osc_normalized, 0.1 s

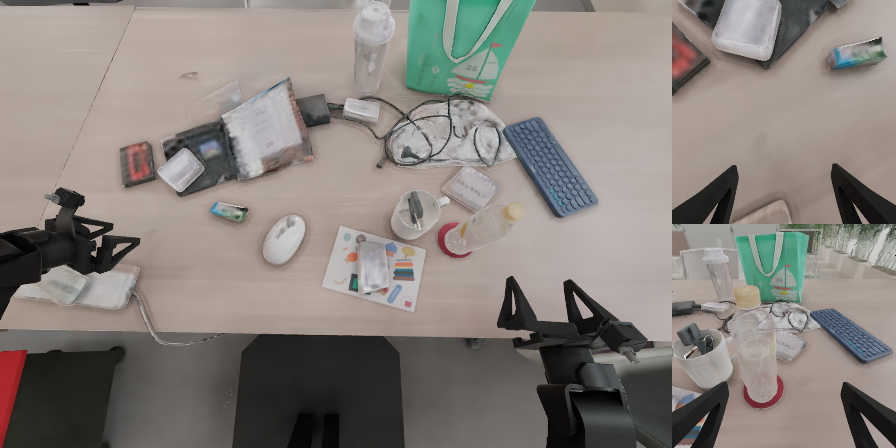R 336 -383 191, 97 -4 -26, -5 -100 0, 88. L 432 378 107, 46 -27 -84, -43 -90 6, 71. Camera 304 -64 625, 29 1 -96, 1 -100 -1

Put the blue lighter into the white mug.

[0.000, 0.000, 0.000, 0.000, 0.000, 0.000, -0.77, 0.029, -0.040, -0.002, -0.005, -0.013, -0.122, -0.40]
